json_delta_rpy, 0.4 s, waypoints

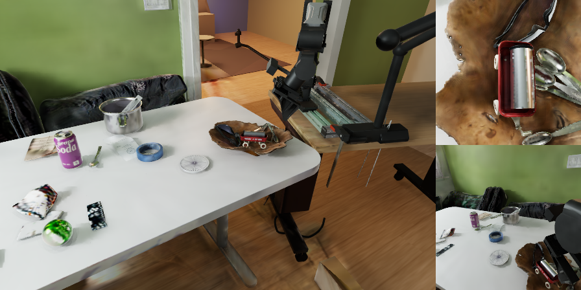R 212 335 165, 44 -17 -88, -32 -95 2, 74. Camera 566 1168 566, -12 -85 -52, -99 14 0

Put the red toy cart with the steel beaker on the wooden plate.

{"done": true}
